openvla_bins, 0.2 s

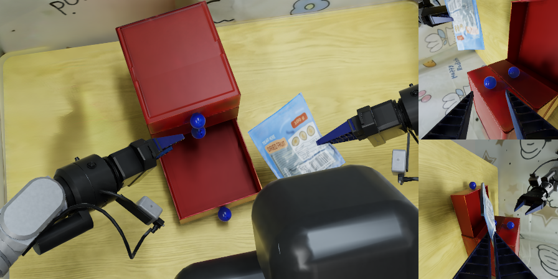R 215 7 1100, -86 40 30, -41 -21 -89, 7. L -65 9 1076, 76 -31 57, -45 39 81, 52. Camera 1266, 0 -27 -96

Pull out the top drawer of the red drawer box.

132 122 117 128 129 128 0 128 127 131 128 129 130 129
